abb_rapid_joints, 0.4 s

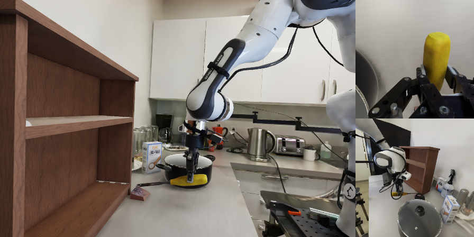R joints 17 18 -30 -136 27 149 -30, 487 -108 107, 2 10 -100, 9 99 10, 34. Camera 424 530 354, 19 -98 -4, -98 -20 5
MoveAbsJ [16.9,17.7,-29.7,-136.3,27.5,149.4,-29.8], vmax, fine, tool0;
g_MoveTo 34.5;

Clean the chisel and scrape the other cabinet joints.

MoveAbsJ [15.4,19.6,-28.4,-135.5,29.1,150.0,-32.5], vmax, fine, tool0;
g_MoveTo 0.4;
